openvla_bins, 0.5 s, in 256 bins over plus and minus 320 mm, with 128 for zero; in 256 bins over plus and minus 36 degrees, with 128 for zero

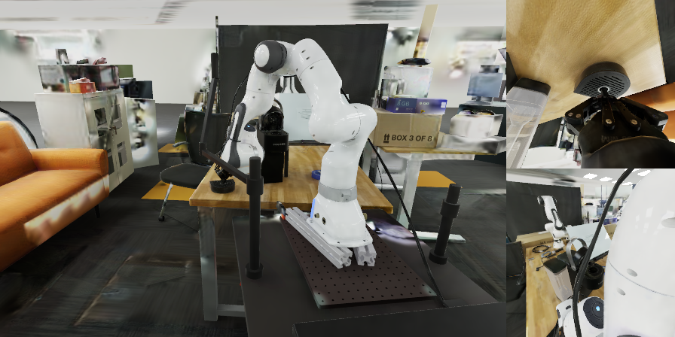R -147 59 1429, -37 67 65, -74 21 -64, 0. Camera 556, 0 -95 -32

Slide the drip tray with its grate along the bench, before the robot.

129 128 128 128 128 128 1
